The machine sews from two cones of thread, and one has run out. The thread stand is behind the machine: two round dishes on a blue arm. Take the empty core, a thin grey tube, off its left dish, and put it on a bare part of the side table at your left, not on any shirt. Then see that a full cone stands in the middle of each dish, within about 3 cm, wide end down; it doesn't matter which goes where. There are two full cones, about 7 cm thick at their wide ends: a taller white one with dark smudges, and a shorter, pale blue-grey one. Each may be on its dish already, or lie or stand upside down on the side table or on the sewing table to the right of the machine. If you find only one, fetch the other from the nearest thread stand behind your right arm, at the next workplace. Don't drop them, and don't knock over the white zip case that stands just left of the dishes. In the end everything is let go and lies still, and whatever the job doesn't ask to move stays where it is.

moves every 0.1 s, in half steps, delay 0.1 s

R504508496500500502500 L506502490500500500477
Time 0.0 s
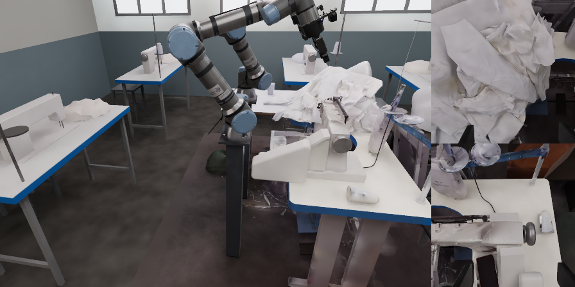C528 R614562546547588490482499402087 L643567727543590490485496401087

R510516490500502506500 L511504479500500500477
R513522485500502508500 L517506469500502500477
R517528483500502510500 L520510463
R517524483500502510500 L518508465498502498485
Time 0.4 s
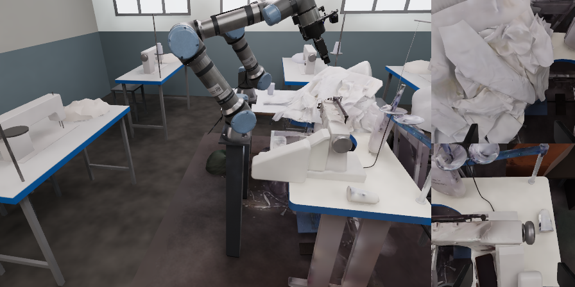C528 R614563545545589490481498402087 L644567725543590490485496401073

R517524483500502510500 L520510463
R517526483500502510500 L520510461
R517526481500502510500 L522510459
R517528481500502510500 L522510457
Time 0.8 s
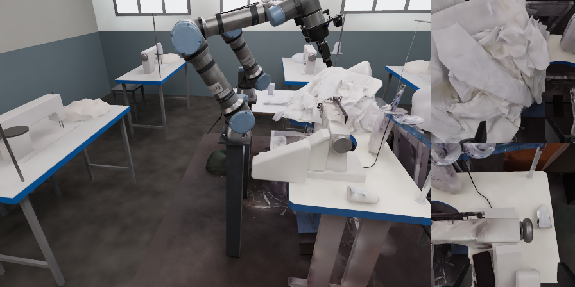C528 R616566543541590489480498402087 L647568721544589489484496401064

R517528481500502508500 L522510457
R517528481500502508500 L522510457500502500500
R517526481502502508500 L522510459
R517526481502502510500 L522510459
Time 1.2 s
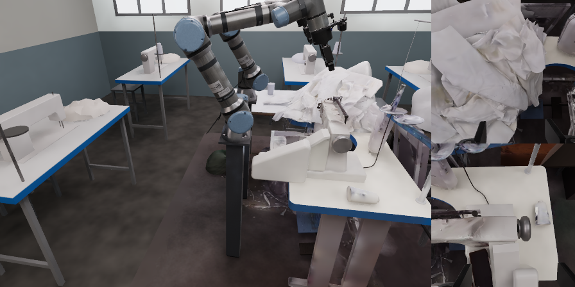C528 R618570541538592489480497402087 L649569716544589489484496401064

R517526481502502510500 L522510457
R519528479502502510500 L522510457498502498500
R519528479502502510500 L522510457
R519530479502502510500 L522510457
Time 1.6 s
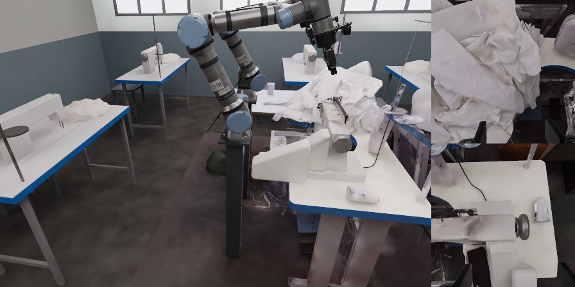C528 R620573538534594490479497402087 L652570711544589488483495402064

R519530479502502510500 L522510455
R519530479502502510500 L522510455
R517528479502502510500 L522510457
R517528479502502510500 L522510457
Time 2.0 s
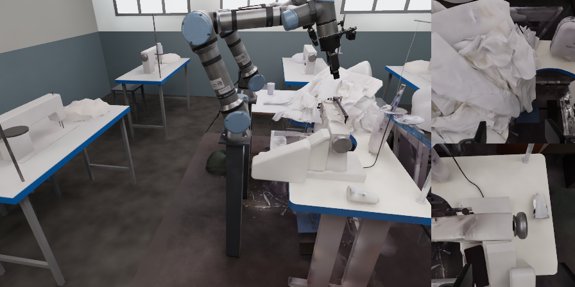C528 R623577536529595490478497402087 L655571705544589487482495402064

R517528479502502508500 L522510457
R517528479502502508500 L522508457500500498500
R517530479502502508500 L522508457
R519528479502502510500 L522508457
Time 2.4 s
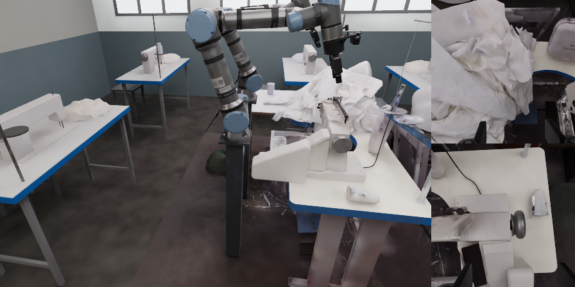C528 R624581533526596491477497403087 L657573700544589487482495402064

R519530479502502510500 L522508457
R519530479502502510500 L522508455500500496500
R517528479502502510500 L520506457
R517528479502502508500 L520506457
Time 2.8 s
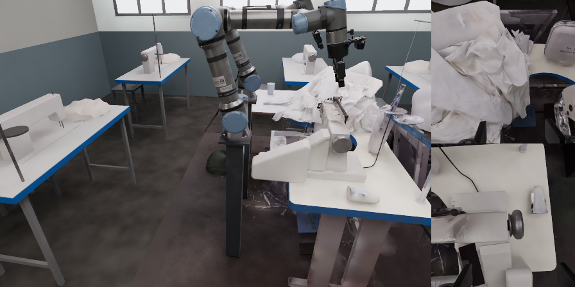C528 R627584531522597492477497403087 L660574695545588487482495402064

R517528479502502508500 L520508457
R517530479502500508500 L520510457
R519530479504500508500 L522508455
R519530479504500508500 L522508455500500496500
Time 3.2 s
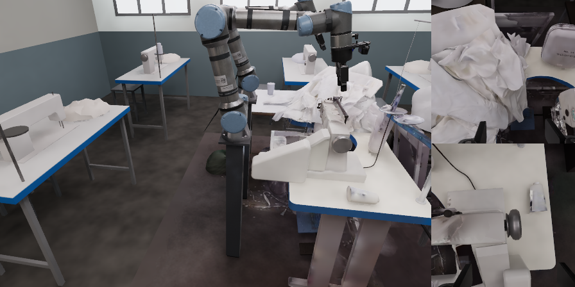C528 R629588528518598492476497403087 L662575690546588487482495402064

R519530479504502508500 L522508455
R519530479504502510500 L522508455
R517528479502502508500 L520508457
R517528479502502508500 L520508457
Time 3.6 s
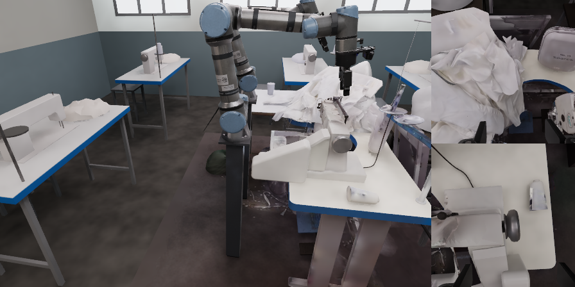C528 R631592525514599494476498403087 L664576684547587487482495402064

R517528479502500508500 L520506457500498496500
R517530479504500508500 L520506455
R517530479504500508500 L520506455
R517530479504500508500 L522508455
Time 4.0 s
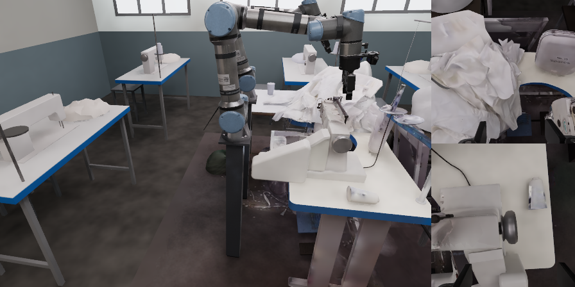C528 R633595523511599495475498403087 L667577679548587487482495402064

R517530479504502508500 L522508455502498496500
R517530479504502510500 L522508455
R517530481502502508500 L520506457
R517530481502500508500 L520506457
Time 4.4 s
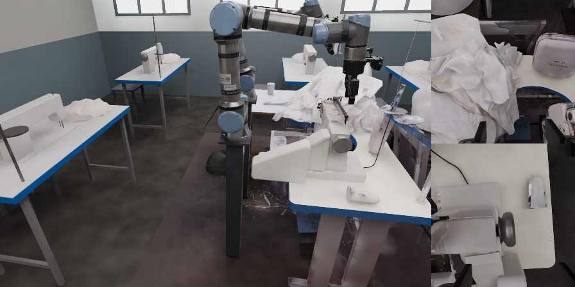C528 R635599521507600497475499403087 L669578673549586488483496402064

R517530481502500508500 L520506455500498496500
R517530479504500508500 L520508455
R517530479504500508500 L520508455500498494500
R517532479504502508500 L520508455
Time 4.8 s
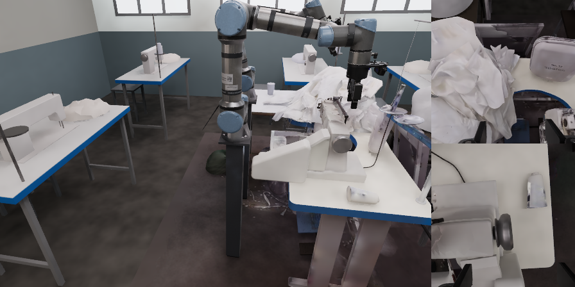C528 R637602519504600498475499403087 L671579669550586488483496401064

R517532479504502508500 L520508455
R517532479504502508500 L520508453500498496500
R517530481504502508500 L520508455
R517530481504500508500 L520508455502498496500
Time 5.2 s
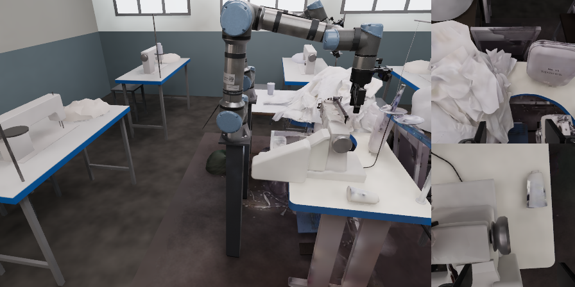C528 R639606516501600500474500403087 L673580663552585489484497401064

R517530481502500508500 L520508455502498494500
R515530479502500508500 L520508455502498494500
R515532479502500508500 L520508455500498494500
R515532479502502508500 L520508455
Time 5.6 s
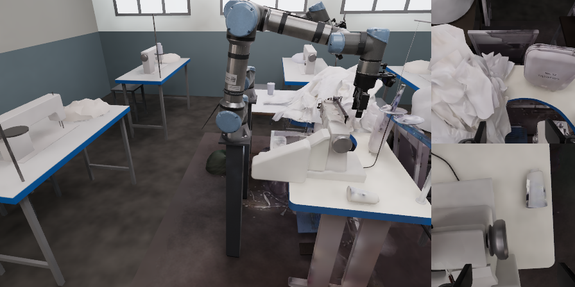C528 R641610514497600501474500403087 L676582657554584490484498401064

R515532479504502508500 L520508455500498494500
R517532479504502508500 L522508455
R515530479504502508500 L520508457
R515532479504500508500 L520508455502498494500
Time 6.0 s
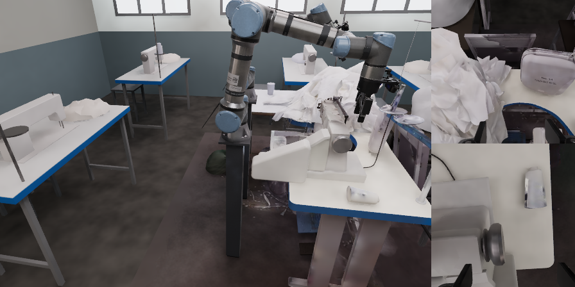C528 R642614511494600502473501404087 L678583653555583490485498401064

R515532479502500508500 L520508455502498494500
R515532481502500508500 L520508455502496494500
R515532481502500508500 L520508455500496494500
R515532479502502508500 L520508455500496494500
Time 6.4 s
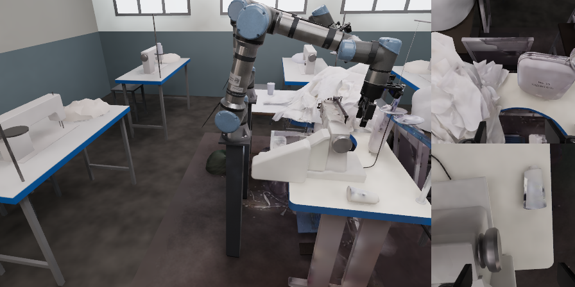C528 R644617509491600504473501404087 L680584648557582491486499401064

R513534479502502508500 L520508455500498494500
R513534479504502508500 L520508453500498494500
R513532479504500508500 L520508455500498494500
R513532479504500508500 L520508455500498494500
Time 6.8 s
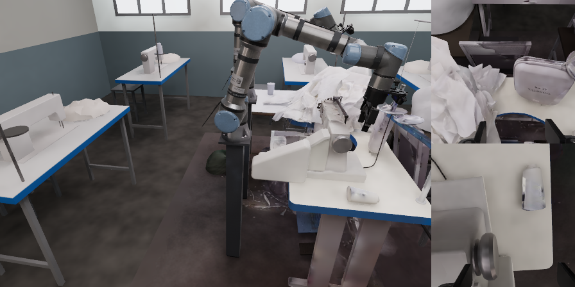C528 R646621507488599505473501404087 L682585642559580491487499401064

R513532481502500508500 L520508455500498494500
R513534481502500508500 L520508455500498494500
R513534481502500508500 L520508455500496494500
R511534479502500508500 L520508453500496494500
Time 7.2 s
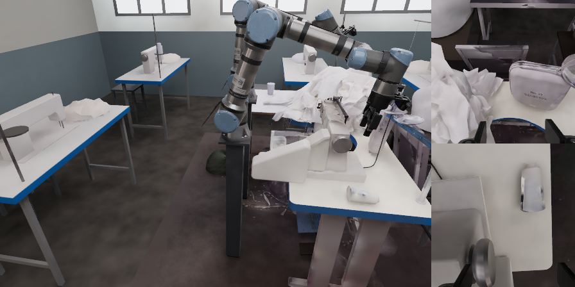C528 R647625504484599506473502404087 L684586637561579492488499401064

R511534479502500508500 L520508453500496492500
R511534479502500508500 L520508453502496492500
R511534481502500508500 L520508455502498492500
R511534481502500508500 L520508455500498494500
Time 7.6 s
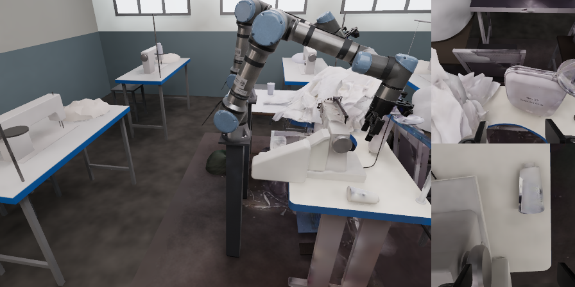C528 R649630502481598507472502404087 L687587631563577493489500401064

R511536481502500508500 L520508455500498494500
R509536482502500508500 L520508455500498494500
R509536482502500508500 L520508455500496492500
R509536482502500508500 L520508453500496492500
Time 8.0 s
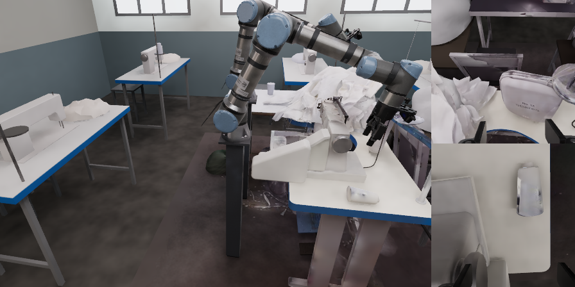C528 R650634500478597508472502404087 L689588626565575494490500400064

R509536482502500508500 L520508453500496492500
R509536482502500510500 L520508453500498492500
R509536482502500508500 L518508455500498492500
R509536484500500510500 L518508455500498492500
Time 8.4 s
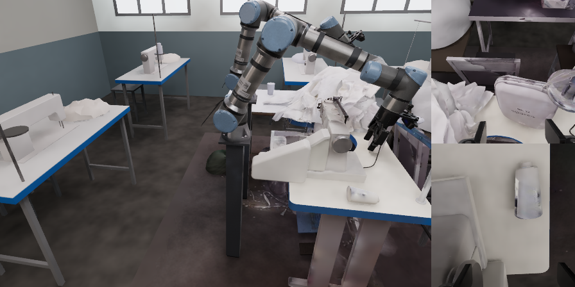C528 R651638498475596509472502404087 L691589621568574494491500400064

R507536484500500508500 L518508455500498492500
R507538484500500508500 L518508455500496492500
R505538484502498508500 L518508453500496492500
R505538484502498510500 L518510453500496492500
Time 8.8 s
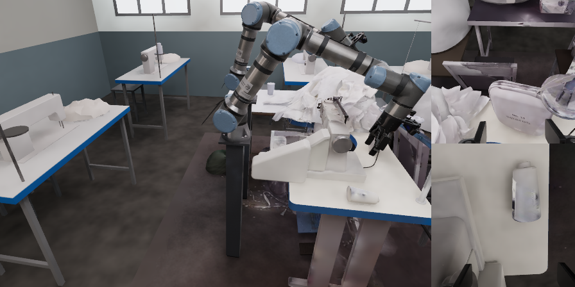C528 R652642496471595510472501404087 L693590616570571495492501400064

R505538484502498510500 L518510453500496492500
R505538484502498510500 L520510453500498492500
R505538484502498508500 L518508455500498492500
R505538486502498508500 L518508455498498492500
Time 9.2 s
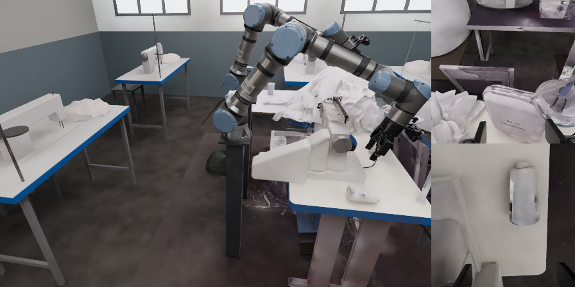C528 R653647494468594510473501404087 L695591610572569496494501400064

R503538486500498508500 L518508455498498492500
R503538486500498508500 L518510453498496490500
R503538486500498510500 L518510453498496490500
R503540486502498510500 L518510453500496490500
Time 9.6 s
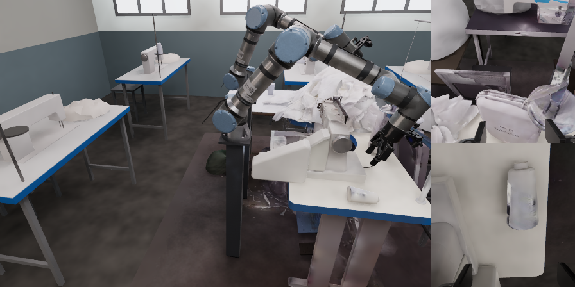C528 R653652493464593511474501403087 L698593604575566496495500400064

R503540486502498510500 L518510453500496490500
R501540486502498510500 L518510453500498490500
R501538486502498508500 L516508455498498492500
R501538488500498508500 L516510455498498492500
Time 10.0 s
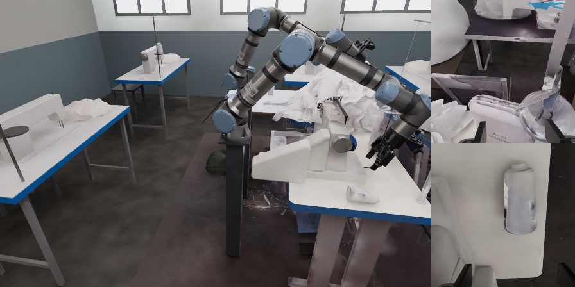C528 R654656491461591511475501403087 L699594600577563497496500400064

R499536488500498508500 L516510455498498492500
R499536488500498508500 L518510453498496490500
R499536488502498508500 L516510455498496490500
R499534488502498508500 L516510457498496490500
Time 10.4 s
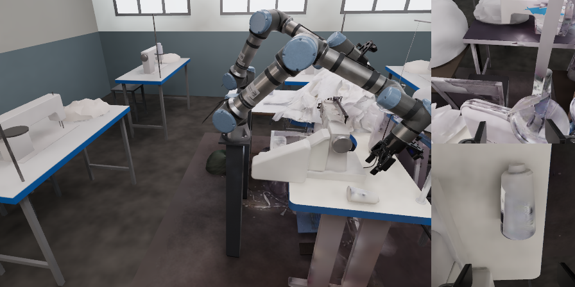C528 R654660490457590511475500403087 L701595594579561497497499400064

R500532490502498506500 L514508459498496492500
R500530490502498506500 L514508463498498492500
R500526492 L512508465500498492500
R500524492500498506500 L511506469500498494500
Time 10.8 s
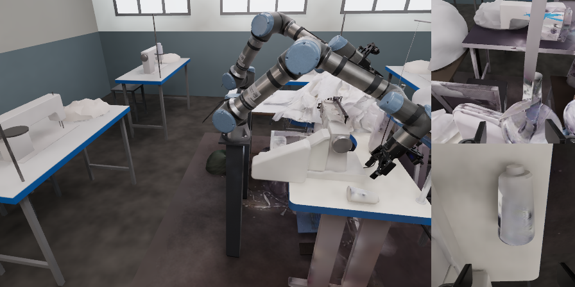C528 R654664489455588512476501403087 L703596590582558498498499400064

R500520494 L509506474500498494500
R498520494 L509506476
R498518494500500504500 L507506478498498496500
R498516496 L507506480
